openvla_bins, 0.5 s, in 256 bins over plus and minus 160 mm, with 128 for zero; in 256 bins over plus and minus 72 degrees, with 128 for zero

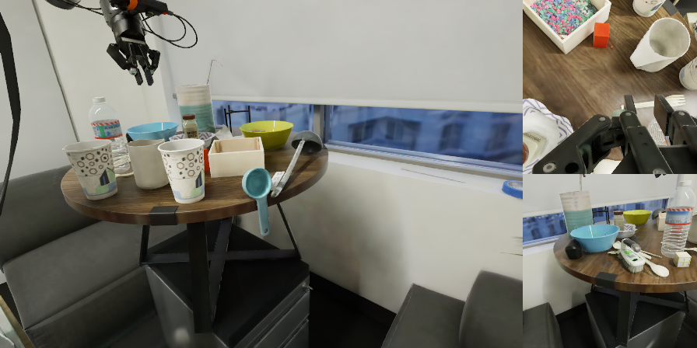R -306 -247 698, 35 94 -5, -65 20 -73, 25. Camera 246, -5 -93 -37

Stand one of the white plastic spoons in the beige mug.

47 108 146 137 65 98 72
